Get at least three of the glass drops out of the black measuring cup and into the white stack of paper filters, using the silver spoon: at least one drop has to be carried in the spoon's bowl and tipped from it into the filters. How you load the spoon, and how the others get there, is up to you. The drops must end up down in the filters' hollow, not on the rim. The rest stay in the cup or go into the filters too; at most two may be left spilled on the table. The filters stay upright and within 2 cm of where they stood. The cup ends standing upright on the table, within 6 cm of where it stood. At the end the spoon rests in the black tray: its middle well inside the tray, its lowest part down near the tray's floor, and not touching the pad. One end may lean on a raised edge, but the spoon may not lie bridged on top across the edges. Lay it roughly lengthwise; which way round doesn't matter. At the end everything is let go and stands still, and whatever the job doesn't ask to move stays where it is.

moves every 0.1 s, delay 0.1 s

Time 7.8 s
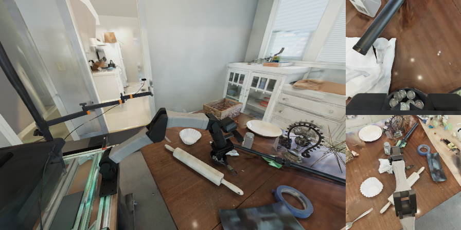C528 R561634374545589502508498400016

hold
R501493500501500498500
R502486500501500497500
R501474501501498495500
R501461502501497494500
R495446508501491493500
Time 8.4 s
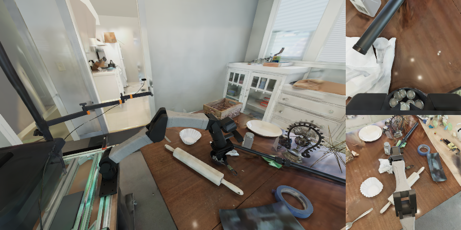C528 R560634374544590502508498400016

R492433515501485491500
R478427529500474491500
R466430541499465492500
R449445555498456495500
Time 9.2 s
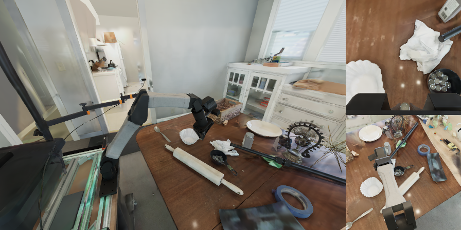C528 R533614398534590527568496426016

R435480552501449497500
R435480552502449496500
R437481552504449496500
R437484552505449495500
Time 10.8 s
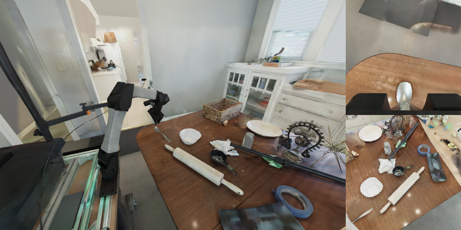C528 R464622446468585542573494568016

R504501509504498498500
R504501509504498498500
R504501508504498498500
R503502507503498499500
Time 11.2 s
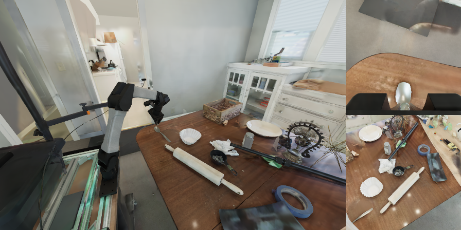C528 R464622448468585543572492569016

R502502505
R500502502
hold
R501498501
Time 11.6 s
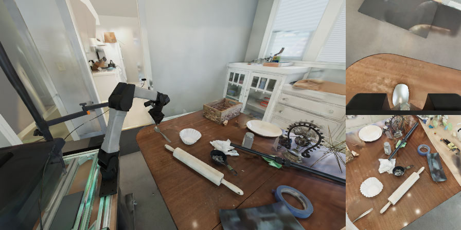C528 R465623449468584544571491570016

R501498501
R500498501
R501498501
R501498500
R501498500
R500498500
R500498500
R500498501
R501498500
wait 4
R500508499498501501500
R499517497496501502500
R498526496494501504500
R497533494492501505500
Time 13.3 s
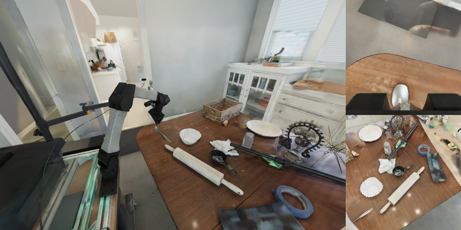C528 R465625449467584543571493570016

R497529495493501504500
R498522496495501503500
R499511497497501501500
R500506498
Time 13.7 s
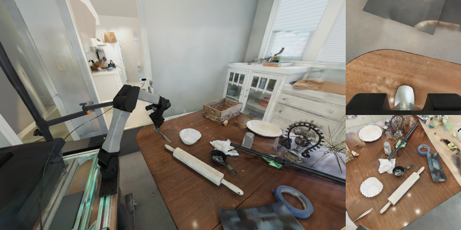C528 R464632447464585538571499570016

R500505498
R500505499
R500505498
R500505498
R500505498
R500505499
R500504499
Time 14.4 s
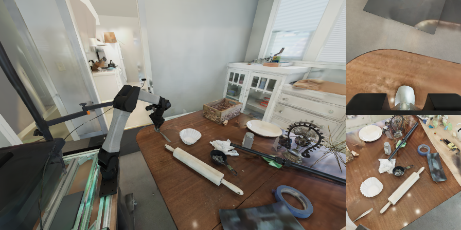C528 R464633447463585537572500570016

R501502499
hold
hold
hold
hold
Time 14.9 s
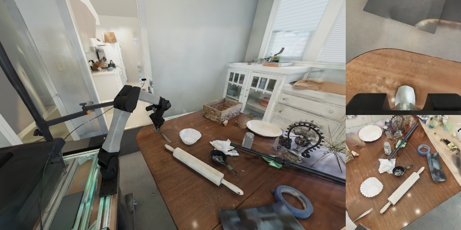C528 R464633447464586537572500569016

hold
R500500499500499500514
R499500500500499500513
R499500500500499500510
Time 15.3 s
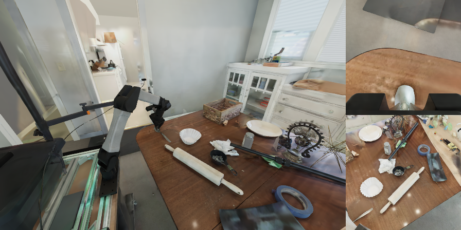C528 R464633447464586537572500569028

hold
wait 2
R496490501503497501500
R493480503507495501500
R503468494515495507500
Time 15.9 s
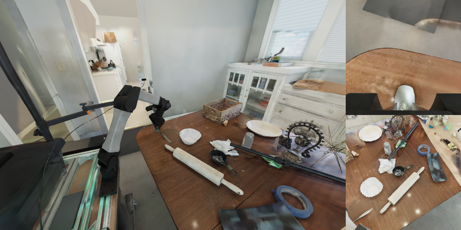C528 R464633447464586537571500570028

R512457485523495512500
R530461472529500513500
R541469464532504512500
R527487467523505509500
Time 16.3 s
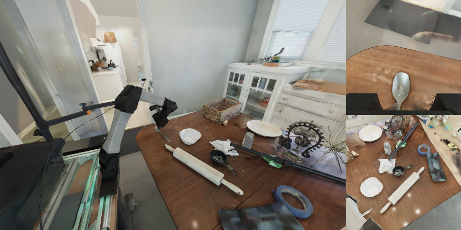C528 R474628439457572554574495567028

R513500476514504507500
R501496492509500503500
R496490504508498500500
R497488506507498499500
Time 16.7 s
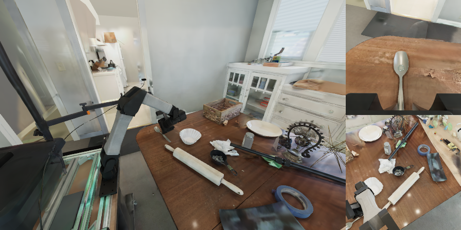C528 R479630431456565561578495562028

R497490505506498499500
R497490504505499500500
R497490504505499500500
R497490503504499500500
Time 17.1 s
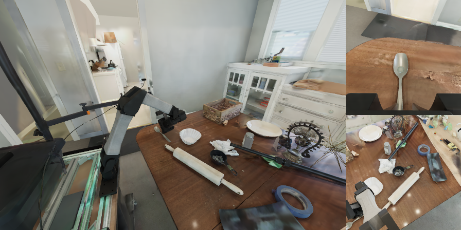C528 R478630432455564563578494563028

R499491503503499499500
R500491502
R501493501
R501495500
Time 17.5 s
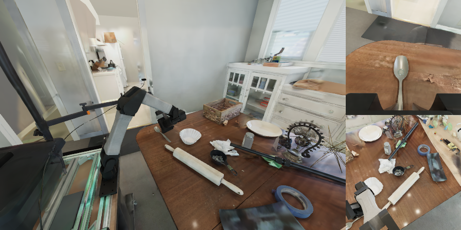C528 R478628433455562564577492563028

hold
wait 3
R499508500499501501500
R499515501498502502500
R496523498496502504500
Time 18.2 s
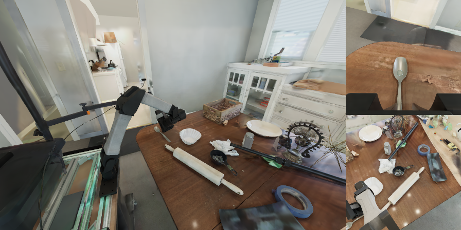C528 R478628433455562564577491563028

R494528496495502506500
R493529496494501507500
R493530496493501508500
R494527496494501507500
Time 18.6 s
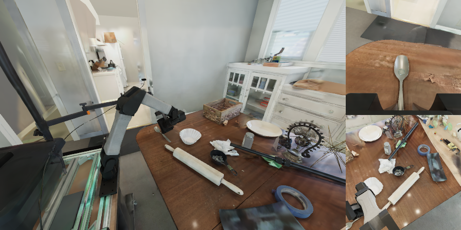C528 R477631432454562564578493563028

R495522497495501506500
R496517498496501505500
R496517498496501504500
R496517498496501504500
R496517498496501504500
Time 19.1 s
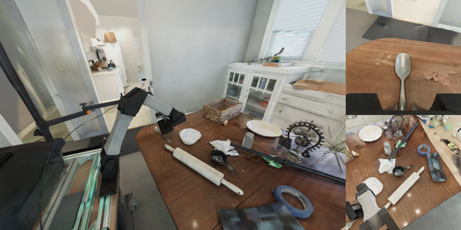C528 R477633432453562563578495563028

R496515498496501504500
R497511498497501503500
R499505499
R500502499
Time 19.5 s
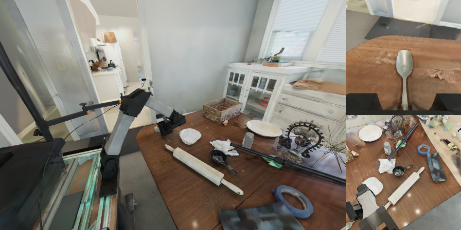C528 R476636431452562562578499562028

R500502499
R501500500500500499500
R501497500
R501497500500500498493
R501497500500500498493
R501497500500500499485
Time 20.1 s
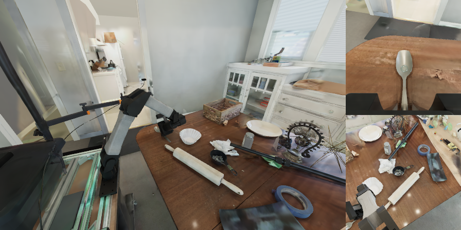C528 R476636432452562562579499562018

R500497499500500499488
R500497499500500499493
R500497499500500499492
R500497499500499499495
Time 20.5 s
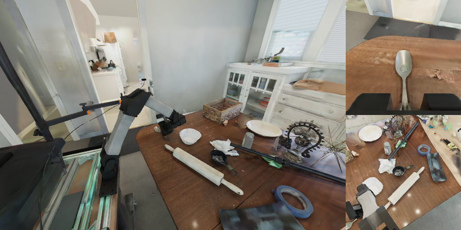C528 R476636432452562562579499562011

R500498499500499499495
R500498499500500499495
R500498499
R500498499
R500498499
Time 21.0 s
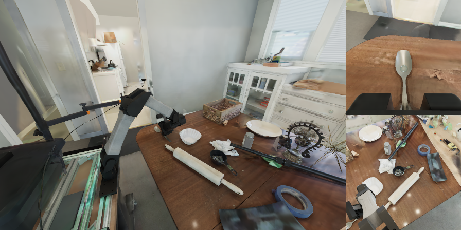C528 R476636432452562562579498562011

R500498499
R500498499
R500498499
R500498500
R501498500
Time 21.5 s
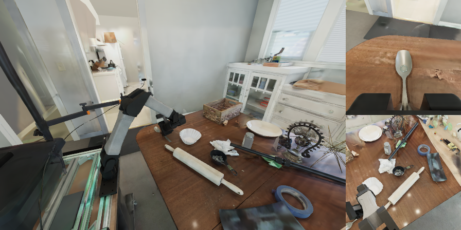C528 R476636431452562562579499562011

R501498500
R501498500
R501498500
R501498500
R501498500
R501498501
R501498501
R501498501
R501498501
R501498501
R501498502
R501498502
R501498502
R501498502
R501498502
R501498502
R498491496497500501490
R495484490492501503490
R496472487486502499490
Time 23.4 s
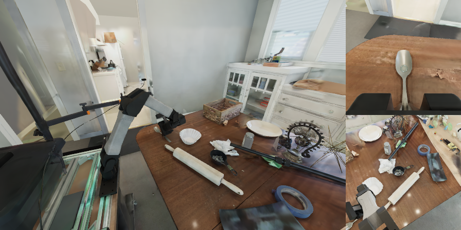C528 R476634430452564560579501562011

R497464486480502495490
R498456488478503492490
R500453490478504490490
R517457480485513494490
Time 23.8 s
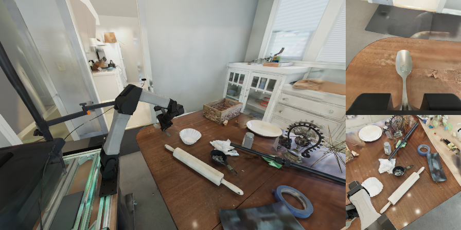C528 R477619430460576551579501562011

R533462470491522497490
R552475455495533500490
R567484445497540500490
R572493441498542500490
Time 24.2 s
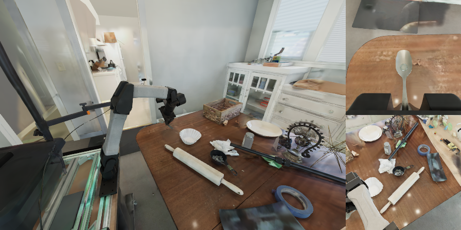C528 R489608421476580555592500539011

R573497445500542499490
R577501446501541496490
R580504445500540494490
R569512453493533488490
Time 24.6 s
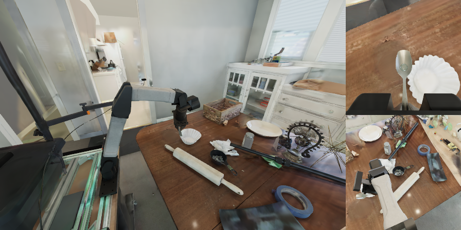C528 R510606402502581558600499498011

R557520463485525485490
R535525480476516482490
R517524492470510481490
R504518500467506481490
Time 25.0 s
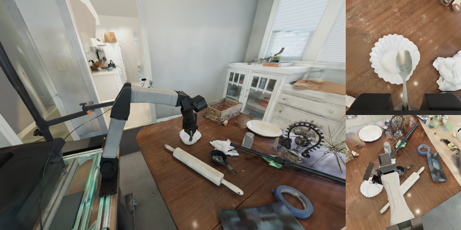C528 R522611393525588540596482481011

R502505503468505479490
R505494501471505478490
R505490497472506478490
R503490496473506480490
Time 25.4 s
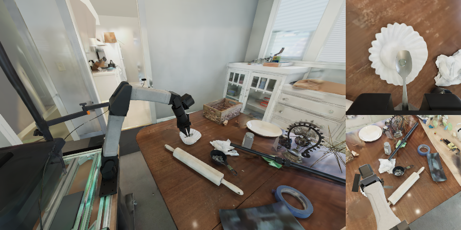C528 R518612398539591514592461493011

R500490497473506481490
R498491500474505481490
R497493503474505482490
R497502506479503486490
